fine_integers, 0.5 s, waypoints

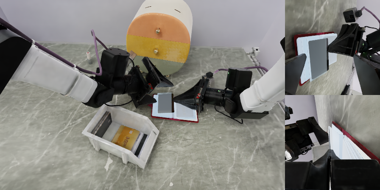R 389 -148 33, 43 87 -26, -7 -25 -97, 0. L 390 -86 65, 50 -77 -40, -4 -48 88, 91. Camera -14 -20 501, 66 -1 -75, 1 -100 3
38919,-14810,3317,-18062,3738,-3558,19,38982,-8649,6521,20072,2818,5560,9123

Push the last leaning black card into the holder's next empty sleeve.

39042,-14822,3484,-18077,3692,-3737,0,38842,-8907,6527,20088,2759,5506,9181
